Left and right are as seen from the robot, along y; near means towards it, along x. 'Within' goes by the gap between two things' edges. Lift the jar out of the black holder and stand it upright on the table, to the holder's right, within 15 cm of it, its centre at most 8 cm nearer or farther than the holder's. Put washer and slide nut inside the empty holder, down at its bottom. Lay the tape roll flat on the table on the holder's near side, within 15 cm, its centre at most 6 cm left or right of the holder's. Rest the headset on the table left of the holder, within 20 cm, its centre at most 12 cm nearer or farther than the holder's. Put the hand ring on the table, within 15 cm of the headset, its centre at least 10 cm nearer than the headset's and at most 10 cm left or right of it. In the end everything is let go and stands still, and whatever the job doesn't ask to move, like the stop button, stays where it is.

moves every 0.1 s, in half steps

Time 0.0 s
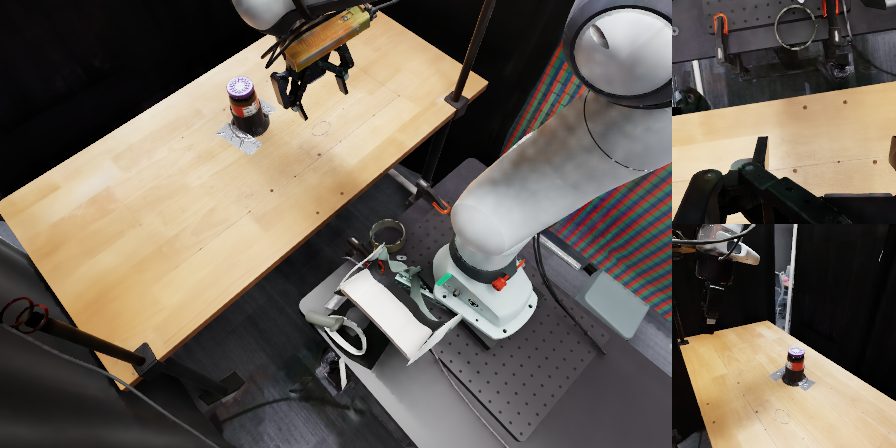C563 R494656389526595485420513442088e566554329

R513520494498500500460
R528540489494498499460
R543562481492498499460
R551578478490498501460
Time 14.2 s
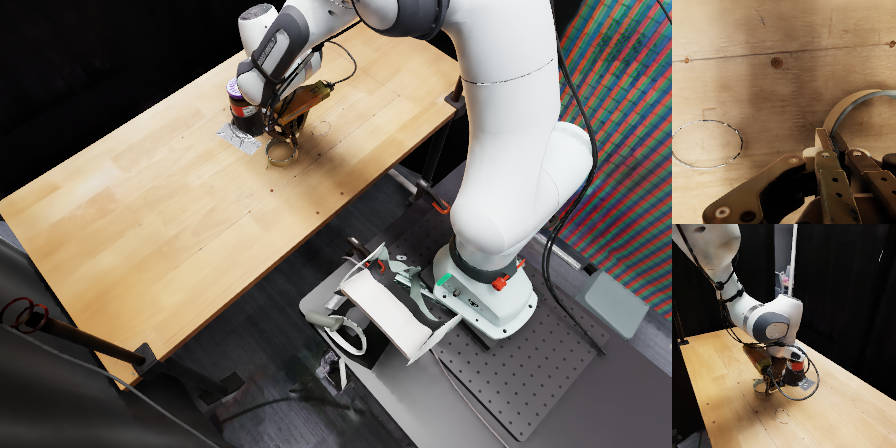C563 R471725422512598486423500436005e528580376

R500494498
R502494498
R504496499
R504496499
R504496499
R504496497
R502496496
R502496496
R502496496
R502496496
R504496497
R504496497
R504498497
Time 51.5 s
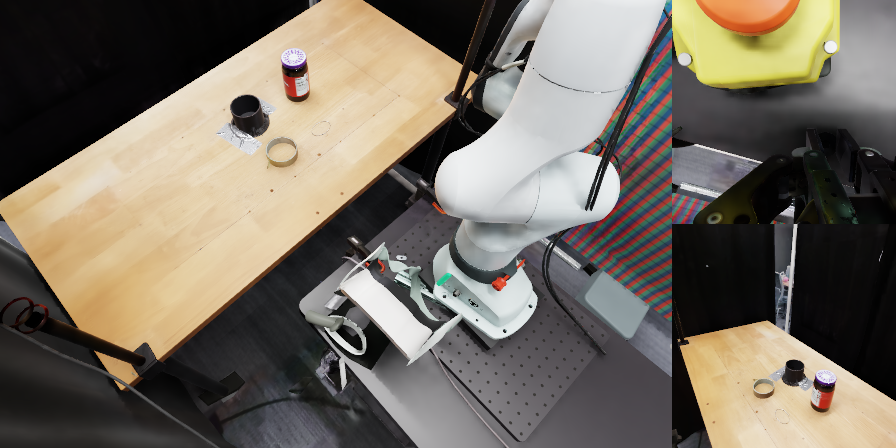C563 R602730392491598485413500550018e576563369

hold
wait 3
R505474507
R508450513
R501418524
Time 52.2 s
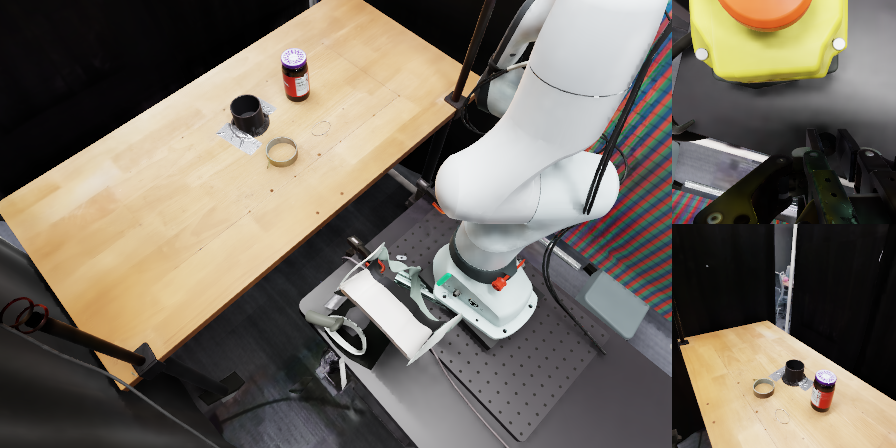C563 R604728392493598483413502549018e576562367

R489396535
R452392544508502503490
R421398550510500501490
R399426546510498501490
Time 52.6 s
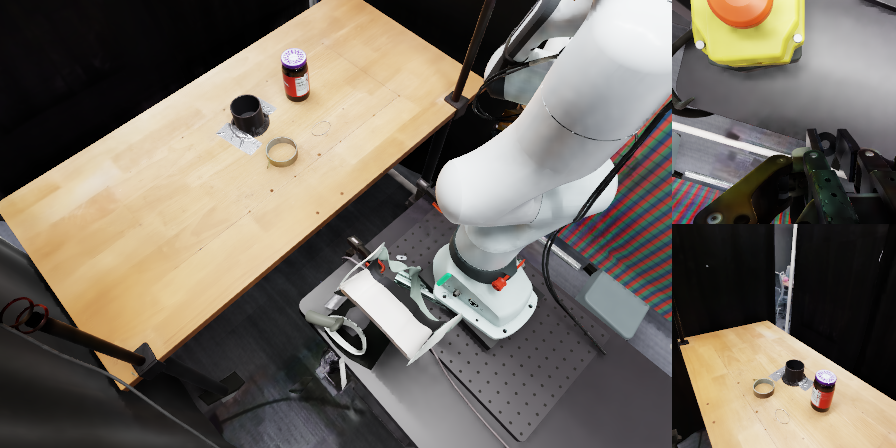C563 R601715397493598484412502548018e578556347

R392452537508496501490
R395472531506496501490
R423486520
R427492521502498498490
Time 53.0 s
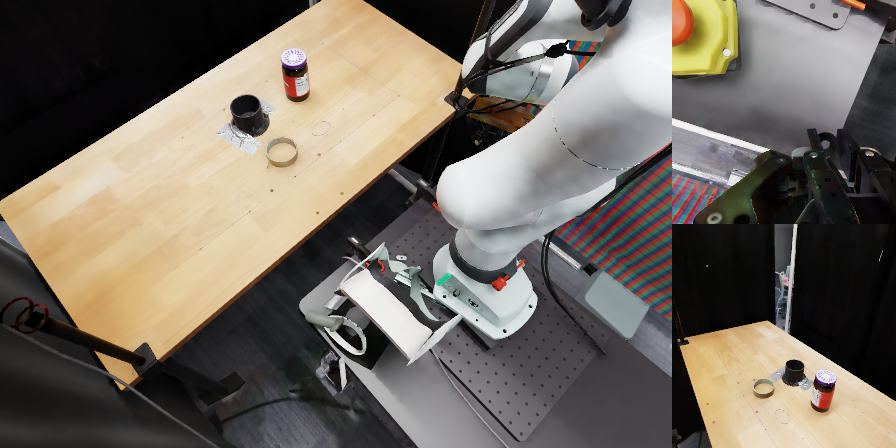C563 R586708402493599488411499545018e577555336

R422492524502498498490
R410492529502498498490
R422494526
R420494528504498501490
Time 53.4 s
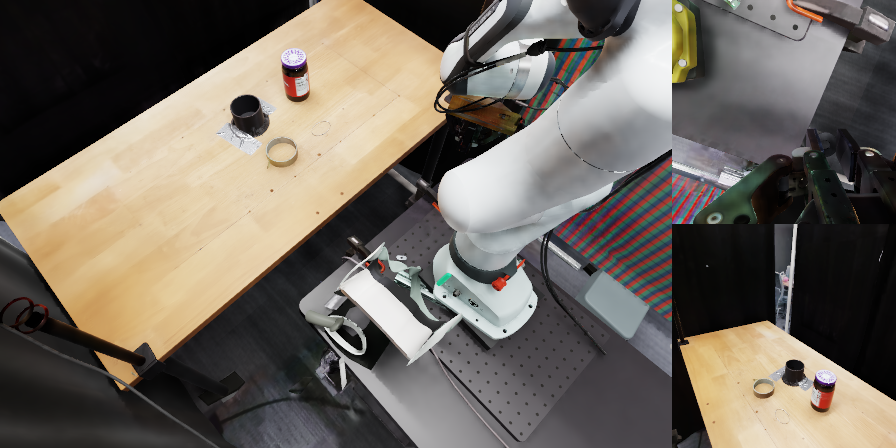C563 R574707405495599489410500543018e575555336

R419492532
R411490537506498501490
R425492535
R421494536504498499490
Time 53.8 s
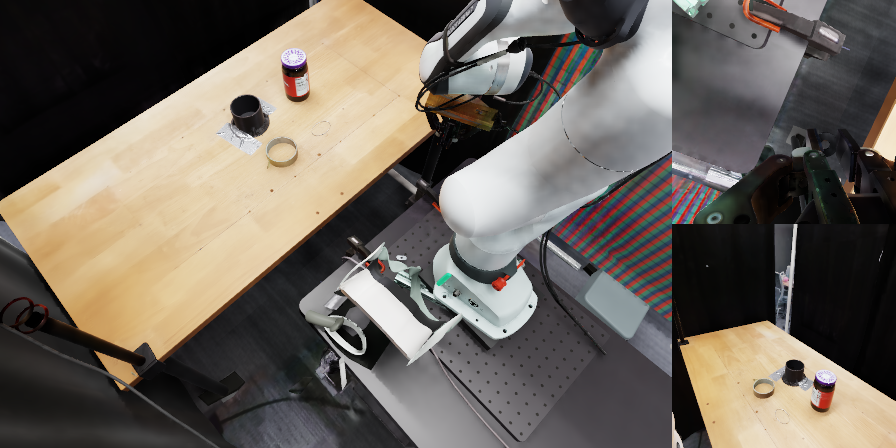C563 R562706408495599490409500541018e573554337

R417494538504498499490
R406496540504498499490
R421500536
R419504536502498498490
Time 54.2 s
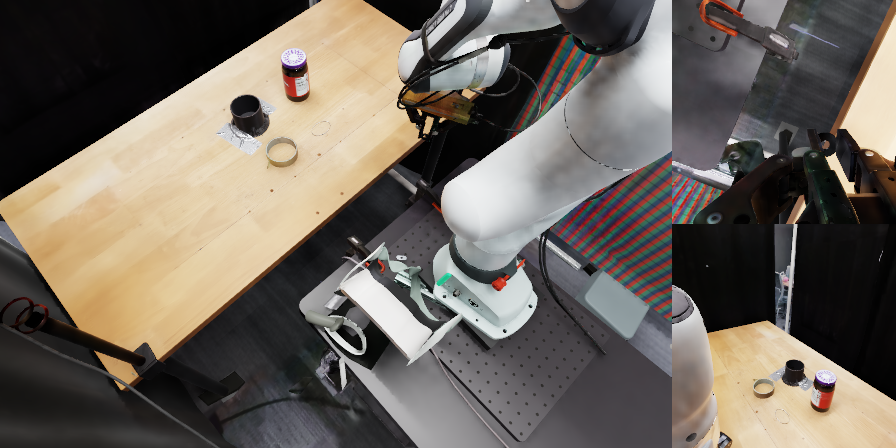C563 R550703411496600493408499539018e571554337

R415506537502498498490
R404506540502496498490
R417508536
R413510535502498500490
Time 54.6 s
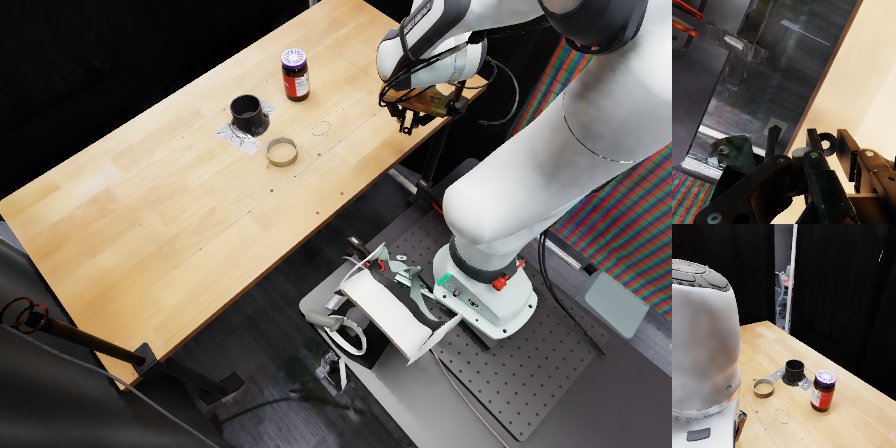C563 R539702414497600495407499536018e568555340

R409510535500498500490
R398510537502498498490
R413512533
R409512533500498500490
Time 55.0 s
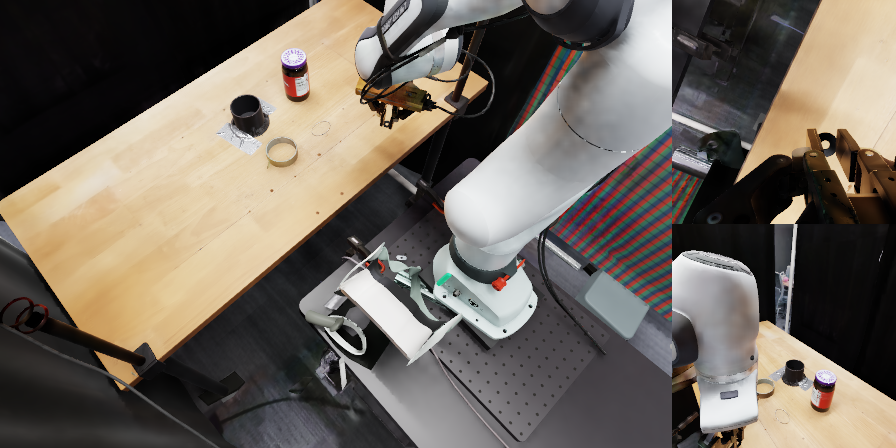C563 R528700418498600497406499535018e565555343

R407514532500496500490
R397512535
R410514529498498500490
R406514526498496498490
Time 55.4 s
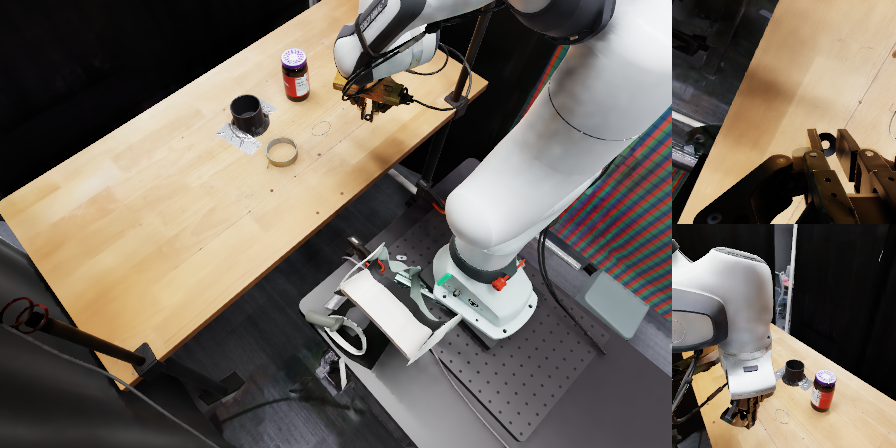C563 R518699422498600499405498533018e561556347

R402514526
R393514529498496498490
R410516523496496498490
R410516523497494496490
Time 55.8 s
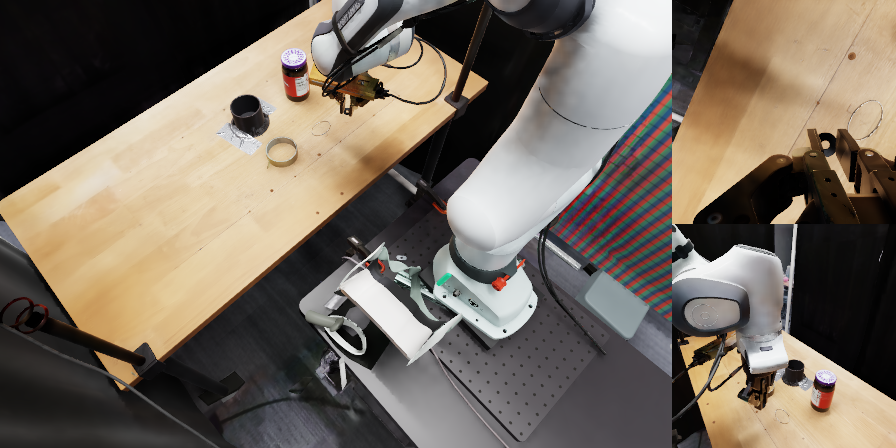C563 R504698425497600501405497531018e556557351

R406516524497494496490
R396514527499494496490
R411518521499496496490
R407520520497496496490
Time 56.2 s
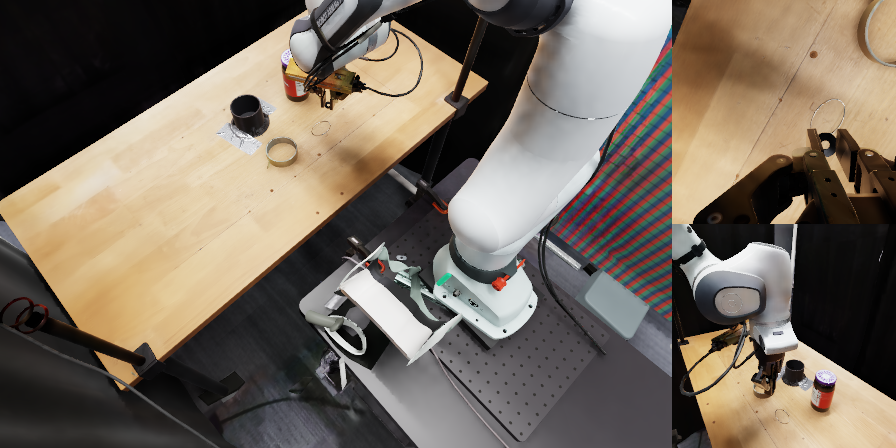C563 R493696429498600503404498528018e551559355

R404520522497496496490
R394518525497494496490
R409520521496494498490
R405522520496494498490
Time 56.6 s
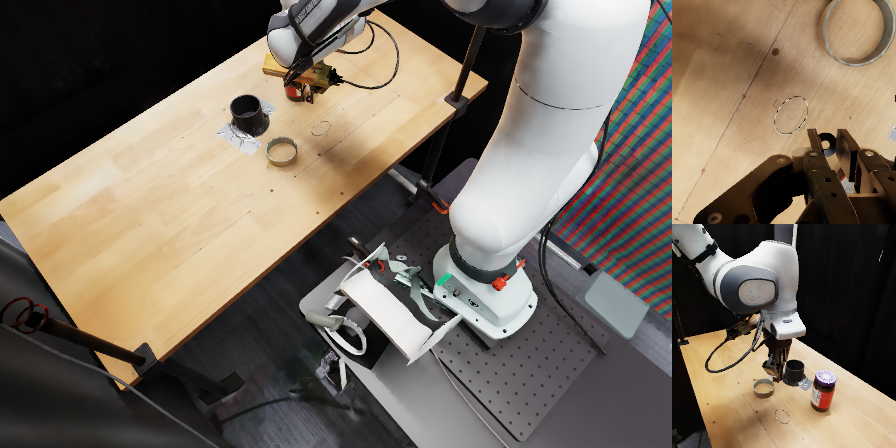C563 R482695432499600504403498526018e547561358

R403524520497496496490
R392522522499494496490
R405524516497496496490
R401526516496496498490
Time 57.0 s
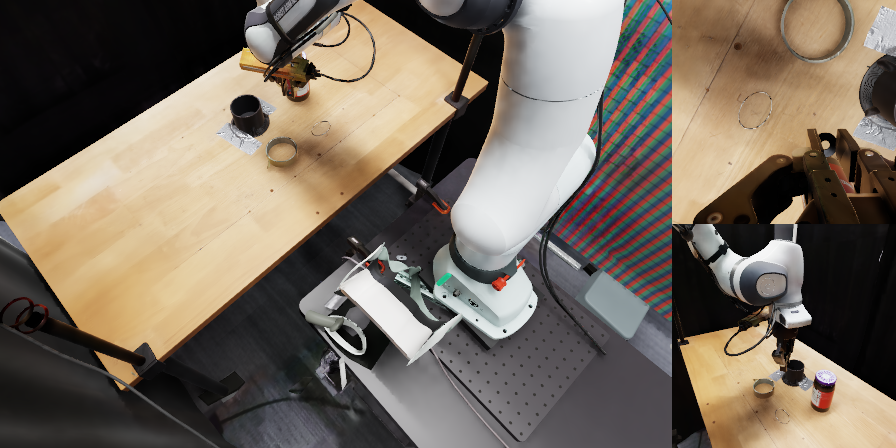C563 R471693436500600506403498524018e541564362

R399526517497496496490
R391524520497494496490
R405526516496494498490
R401534516496494498490
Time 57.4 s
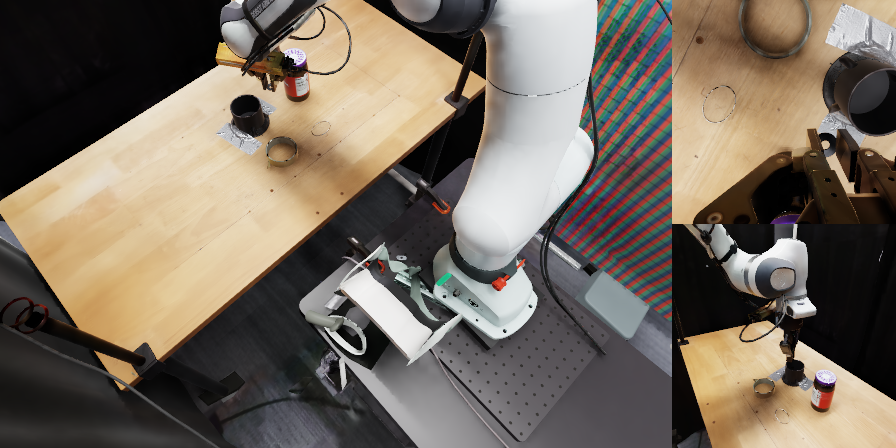C563 R459692439500600508402498521018e536568365

R401542518497494496490
R397546517497494496490
R403564516496496498490
R414584513
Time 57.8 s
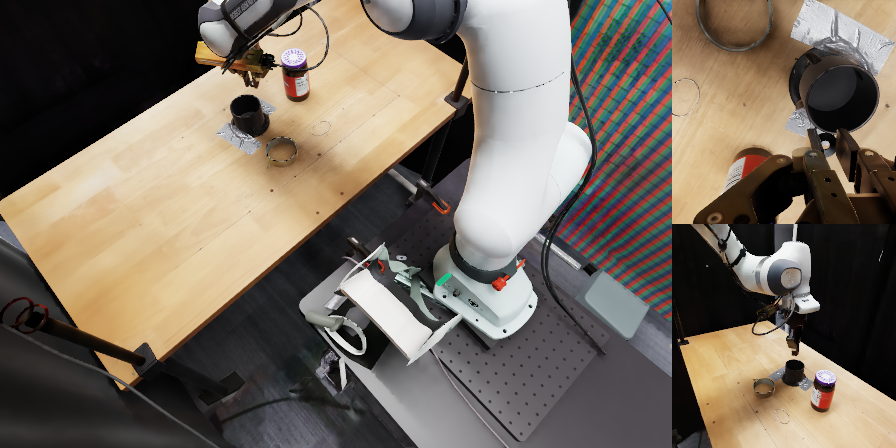C563 R447693443501600510402499519018e529575369

R436602510494498497490
R453612506494498497490
R466592502
R470586498
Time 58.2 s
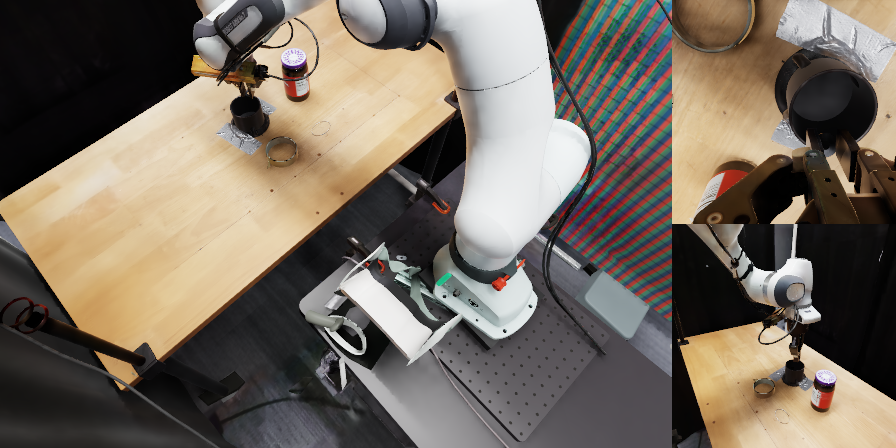C563 R443704445502600509402501518018e523582374

R472580496
R474576497
R476568495
R478564495
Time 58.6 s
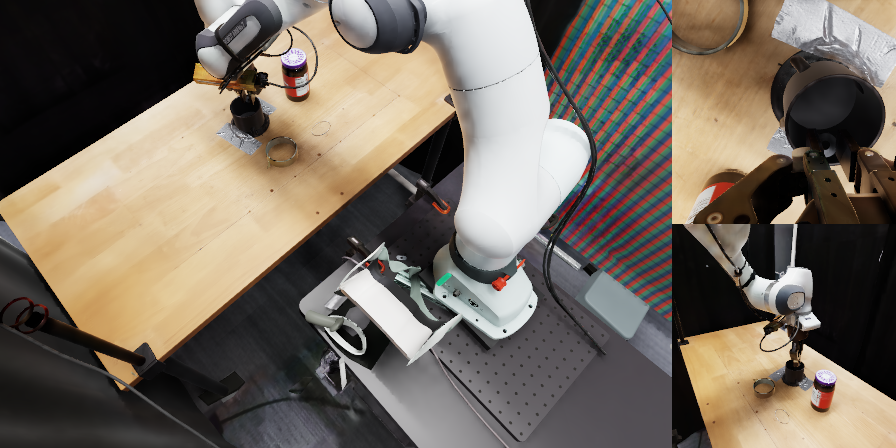C563 R442709445502600508402501518018e521585376

R480562495
R480560495
R482558496
R482558496
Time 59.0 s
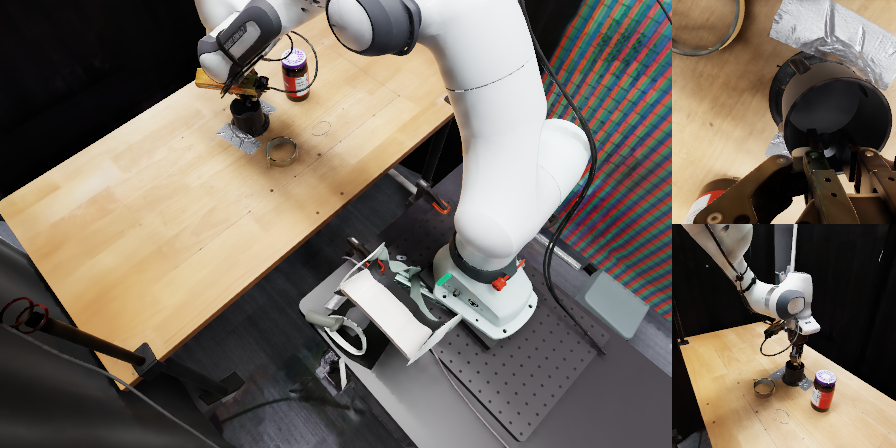C563 R442712446502600508402501518018e520587377

R483558494
R483556494
R483552494
R483546494
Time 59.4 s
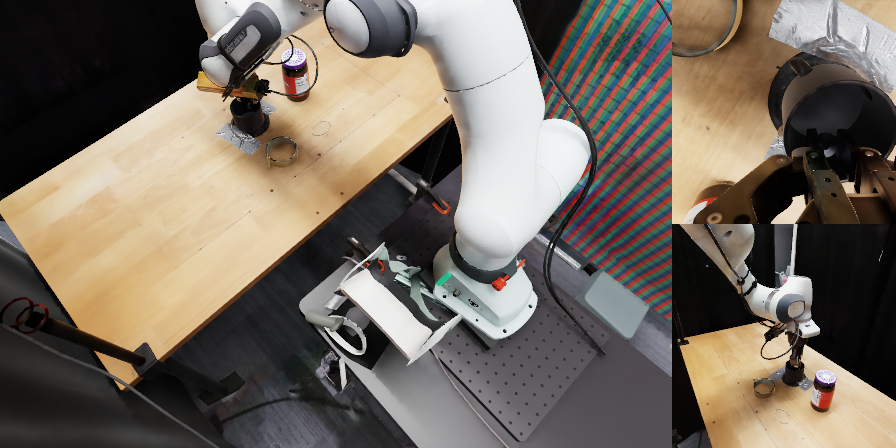C563 R442715446502600508402501518018e519588377

R483540494
R483538492
R483538492
R483536492
